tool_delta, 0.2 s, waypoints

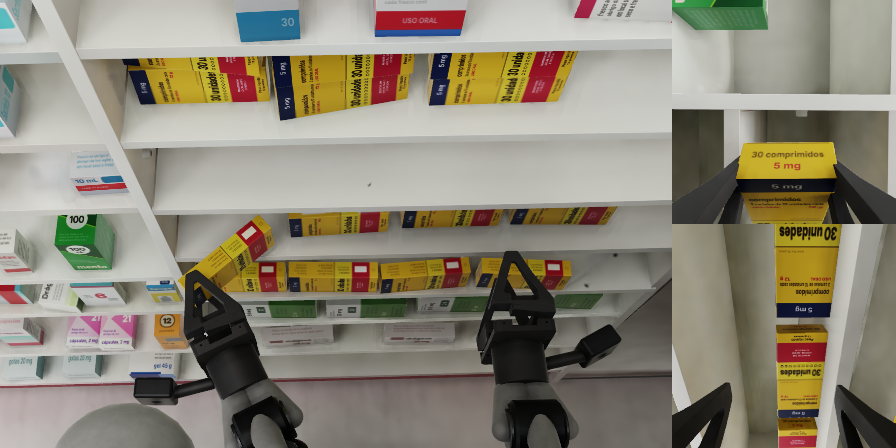R 196 901 329, -2 10 99, 0 99 -10, 67. L -158 911 316, -45 2 89, -1 -100 1, 48. Camera 810, 0 92 40, 100 0 0

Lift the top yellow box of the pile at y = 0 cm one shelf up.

R499504498500500500501 L488500511498502500495
